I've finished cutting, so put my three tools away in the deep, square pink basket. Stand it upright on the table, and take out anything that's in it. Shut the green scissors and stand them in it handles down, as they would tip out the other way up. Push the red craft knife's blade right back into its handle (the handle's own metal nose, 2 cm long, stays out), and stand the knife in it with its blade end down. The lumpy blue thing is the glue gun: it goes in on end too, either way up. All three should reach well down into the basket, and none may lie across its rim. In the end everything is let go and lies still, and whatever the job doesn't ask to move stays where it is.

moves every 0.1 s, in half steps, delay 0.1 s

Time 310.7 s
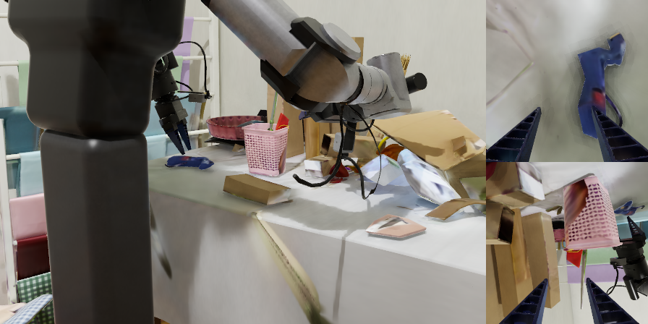C512 R538545583457540581410492457046e529508475 L461576628542591493483500402062e380473621

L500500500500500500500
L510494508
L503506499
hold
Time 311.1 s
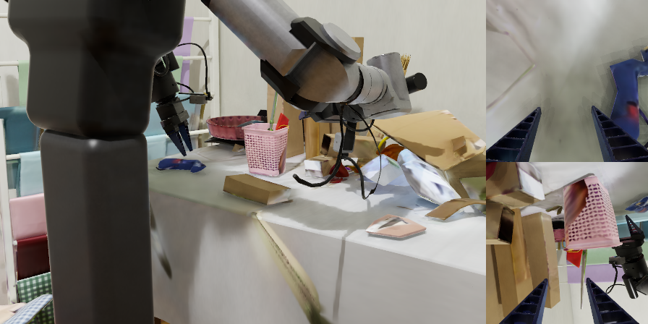C512 R538545583457540581410492457046e529508475 L462577628542590493482501402062e381474621

hold
L498482499
L498462499
L491460478
L479470457
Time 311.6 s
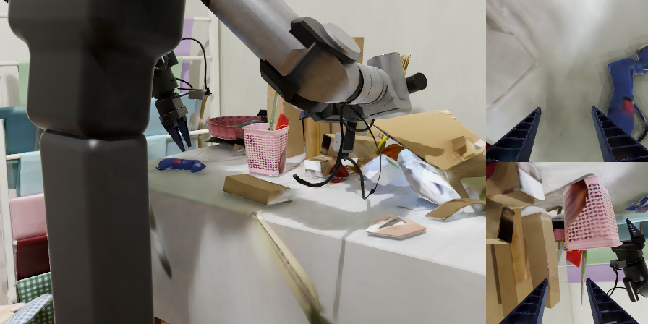C512 R538545583457540581410492457046e529508475 L460573628542591494483501401062e379472621

L463486435497506501500
L458494424497506501500
L462502432
L470502445
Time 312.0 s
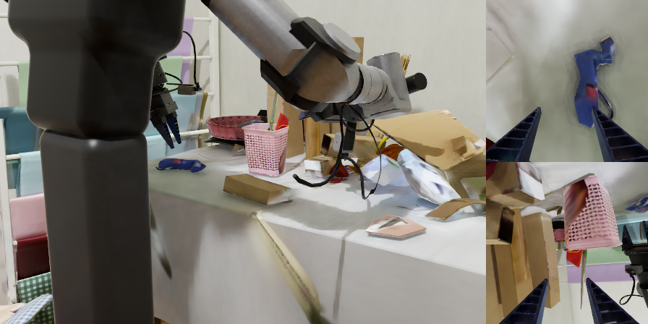C512 R538545583457540581410492457046e529508475 L454570617542591493481501402062e373467620

L484500471
L494500487e491508497
Le492508497
hold
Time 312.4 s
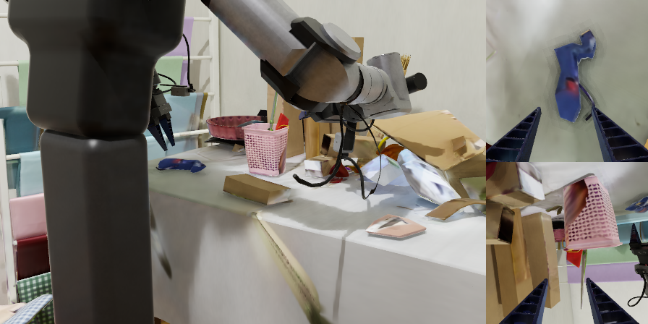C512 R538545583457540581410492457046e529508475 L451570612541591492481500402062e370467619

hold
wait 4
L498506499501502509500
L498510499502502518500
L504524499505500523493
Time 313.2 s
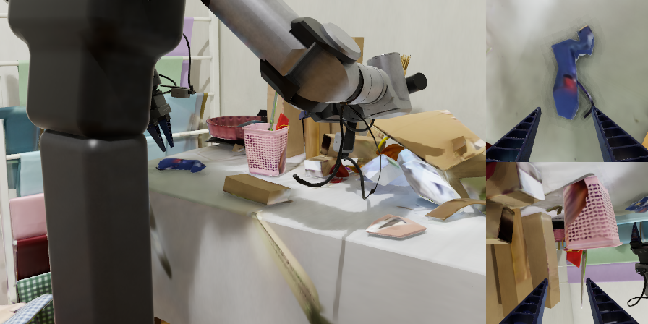C512 R538545583457540581410492457046e529508475 L450571611537593492480500402062e372469620

L500538500507500523493
L500544500504500514500
L501544504
L497536503
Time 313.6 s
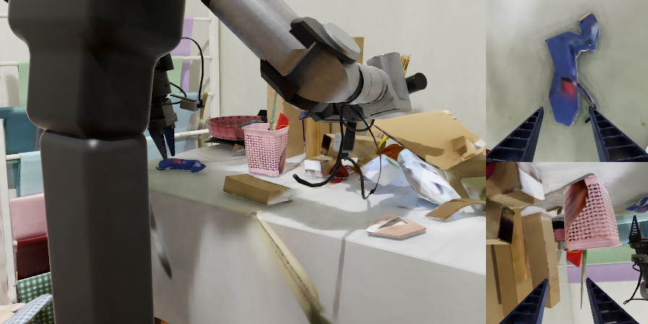C512 R538545583457540581410492457046e529508475 L451578611526597495479500402056e380474621

L498526499
L500512500500500500460
L498504499500500500460
L499502502500500500460
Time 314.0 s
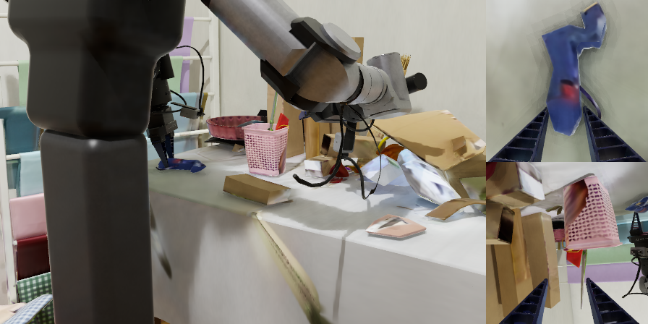C512 R538545583457540581410492457046e529508475 L451582611525597495480500402037e381476621

L499502502500500500468
L500502500500498500468
L500502500500498500468
L500488500
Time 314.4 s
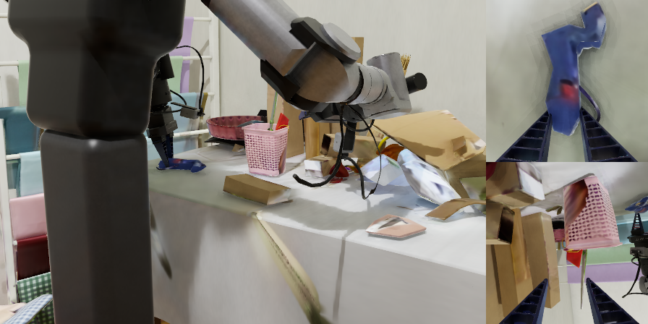C512 R538545583457540581410492457046e529508475 L451582611525597495480500402032e381476621

L498472499
L502448501
L508432503
L508442501e484478499
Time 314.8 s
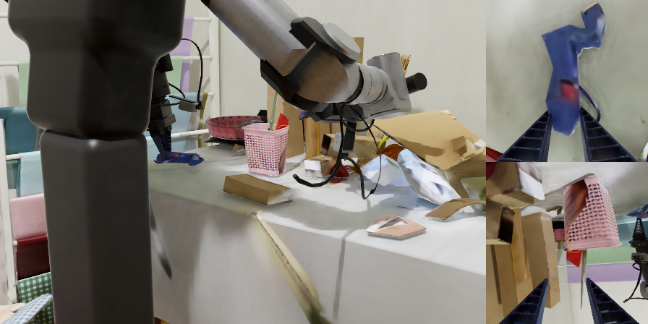C512 R538545583457540581410492457046e529508475 L449575611524597495481500402032e379473621

L508458501e486490497
L503480497
L502492501
L503496499
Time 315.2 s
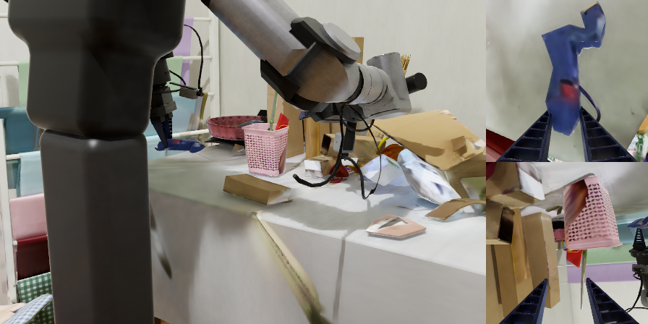C512 R538545583457540581410492457046e529508475 L450569611525597495480500402032e377470621

L503496499
L503496499
L503496499
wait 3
L511490504504508495490
L523480508507516492490
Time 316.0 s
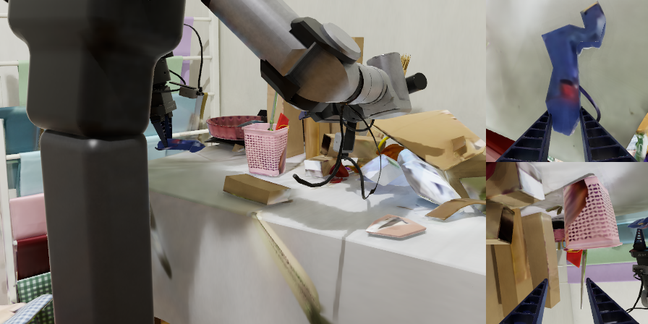C512 R538545583457540581410492457046e529508475 L450568611526597495479501402032e377469621

L544462513516528484490
L558448516522538480490
L565442514525544477490
L565442514527544476490
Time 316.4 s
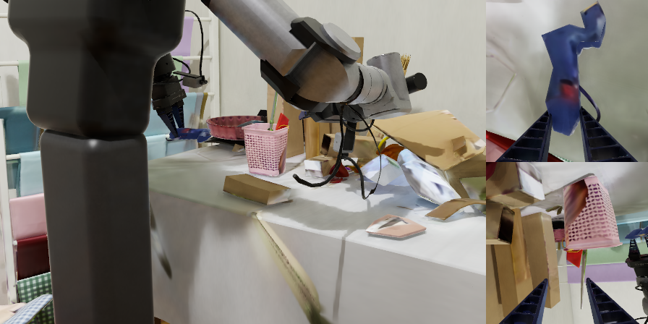C512 R538545583457540581410492457046e529508475 L459560614536593500459516410032e377467621

L563444509531544477490
L561444508533542477490
L558446503534542480490
L556448502536540481490e498506499
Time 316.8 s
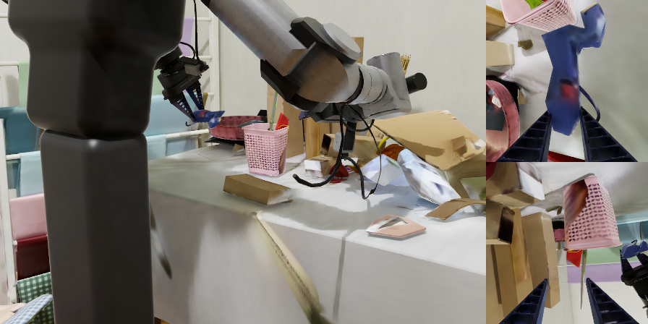C512 R538545583457540581410492457046e529508475 L472549617551585507438543434032e377464621

L556452498539540479490e500514500
L551458494538538481490
L546460490539536484490
L546462488543534485490
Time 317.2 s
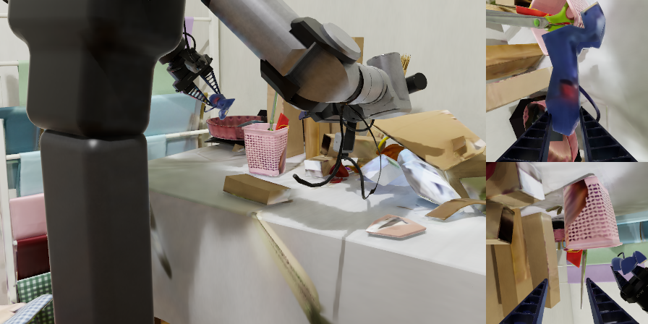C512 R538545583457540581410492457046e529508475 L483538618566574514432567470032e377466621

L541466484545534486490
L537470483544532488490
L534474482546528488490
L534474480548526489490
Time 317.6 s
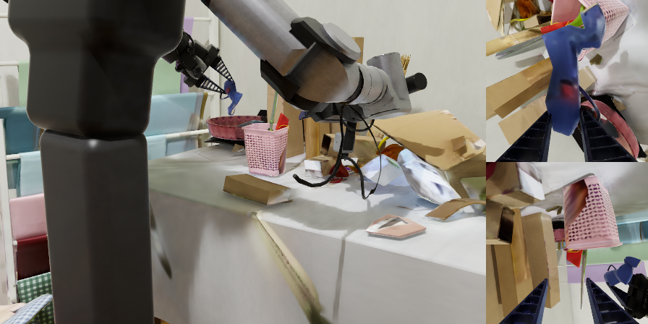C512 R538545583457540581410492457046e529508475 L493530616577560521437577512032e380469622

L532478475550526490490
L530478474550524490490e515546494
L526484473549520492490e517548493
L526482473552518490490
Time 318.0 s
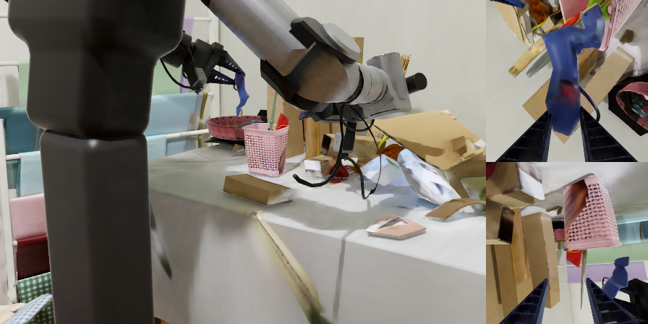C512 R538545583457540581410492457046e529508475 L500524612586544526449569551032e383476621

L523486470553516493490
L519492470553512493490
L517492468553510495490
L513496468550508496490e551510498
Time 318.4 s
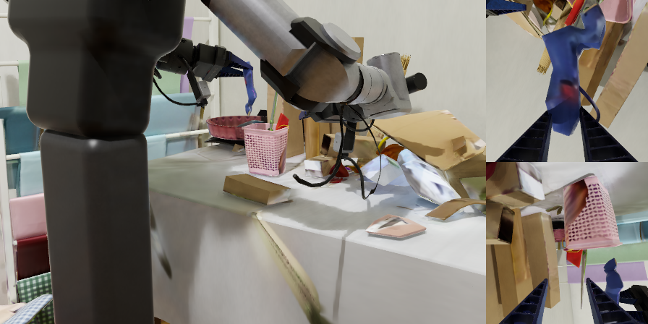C512 R538545583457540581410492457046e529508475 L505519606592526531460545580033e389484620

L520502479537506496490e554496502
L527508490526504498490
L521530501513502498490
L515548505
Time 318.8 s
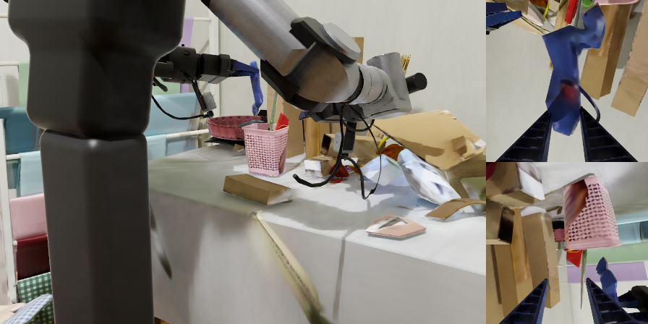C512 R538545583457540581410492457046e529508475 L509519602593516532465526590033e398486619

L504574506e527516490
L501576503e525522488
L500584500
L497592501
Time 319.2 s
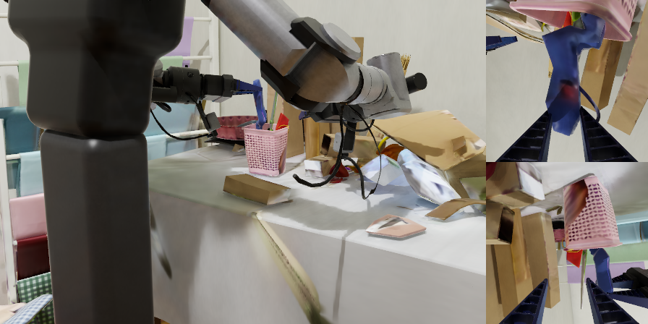C512 R538545583457540581410492457046e529508475 L510533602594515532465526590033e402491616

L496582501
L497562503
L500544500
L498538499e486534480
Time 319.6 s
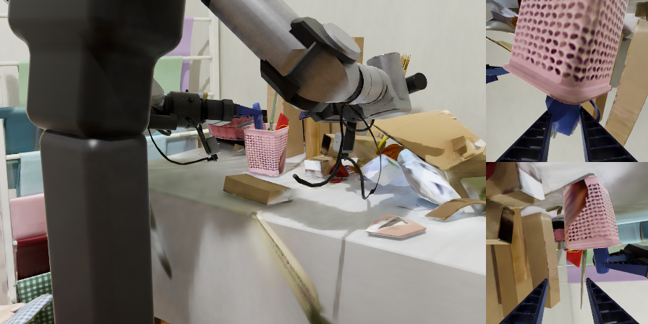C512 R538545583457540581410492457046e529508475 L510547603593516532465526590033e403499612

L499522497e484524486
L497510501
hold
hold
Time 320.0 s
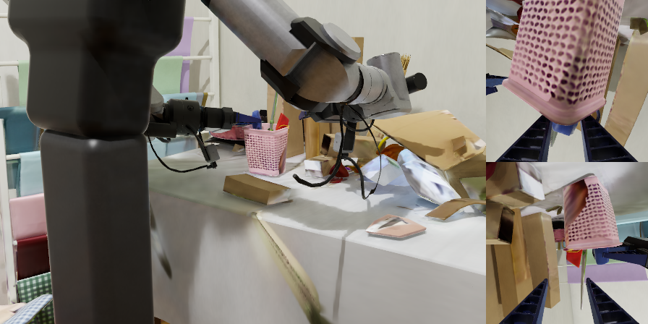C512 R538545583457540581410492457046e529508475 L510550603593516532465525590033e401503610

hold
L502500501500500500517
L500500500500500500517
L500500500500500500514
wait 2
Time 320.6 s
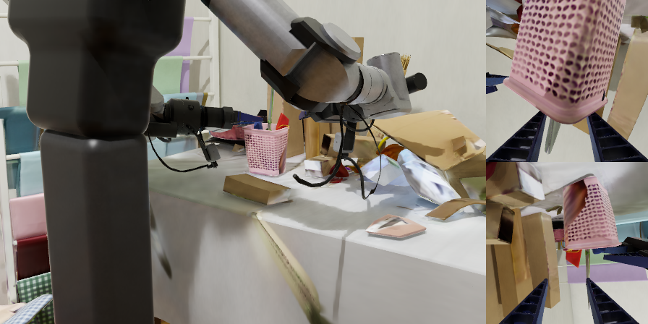C512 R538545583457540581410492457046e529508475 L510550603593516532465525590048e401503610

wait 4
R505484491 L481494494
R513468481 L462488487
R520452473 L439476479
R520446471 L424466474
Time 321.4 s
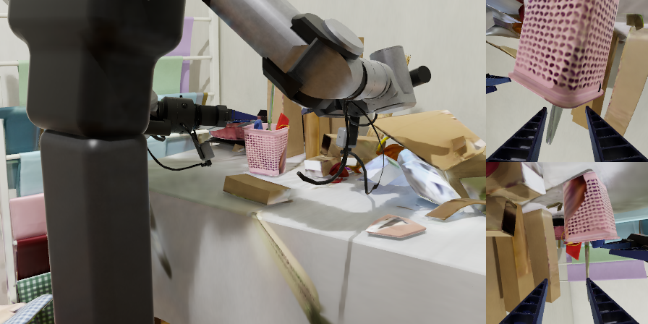C512 R540541581457540581410491457046e530506472 L505548601593516532465525590048e397501611

R519452475 L427448484e429474516
R516460478 L438436496e430464518
R508480488 L458438505
R501494496 L473452504
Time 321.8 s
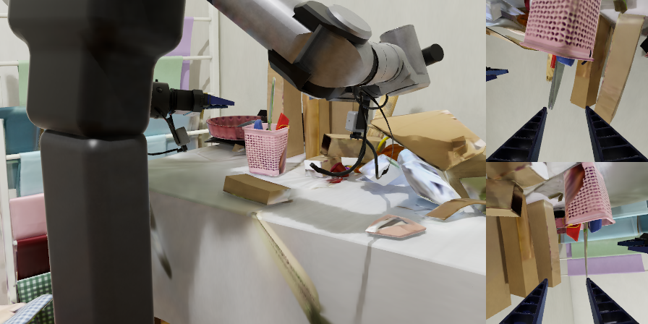C512 R544532576457540581410492457046e533502468 L491538599593516532464525590048e386496614

L489474502
L497490501
L500496500
L500496500
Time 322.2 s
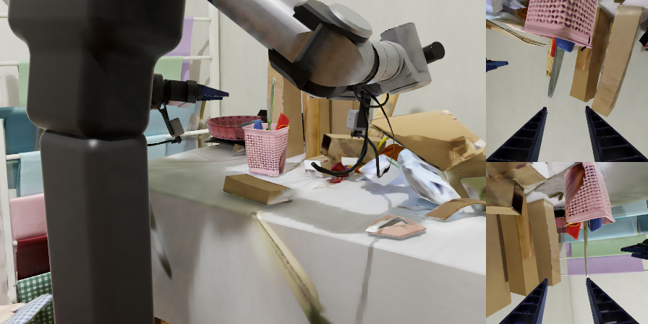C512 R544532576457540581410492457046e533501468 L489534600593516532465525590048e382493616

L500496500
hold
hold
hold
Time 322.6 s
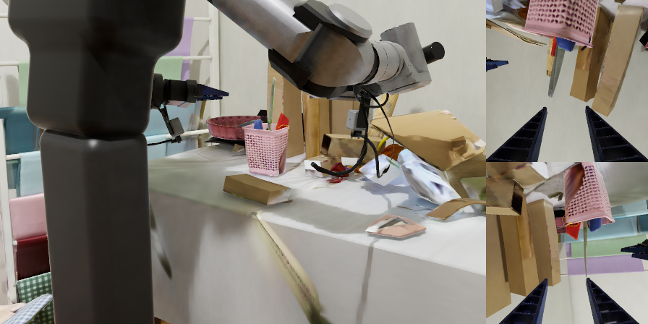C512 R544532576457540581410492457046e533501468 L489534600593516532465525590048e382493616

hold
hold
hold
hold
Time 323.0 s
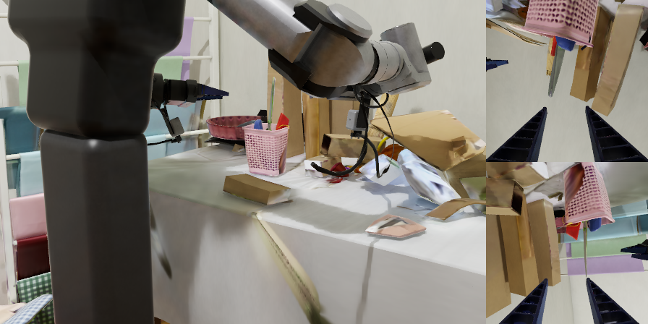C512 R544532576457540581410492457046e533501468 L489534600593516532465525590048e382493616

hold
hold
hold
hold
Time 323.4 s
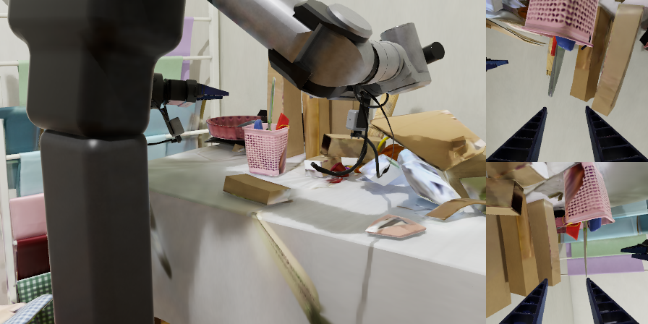C512 R544532576457540581410492457046e533501468 L489533600593516532465525590048e382493616

done
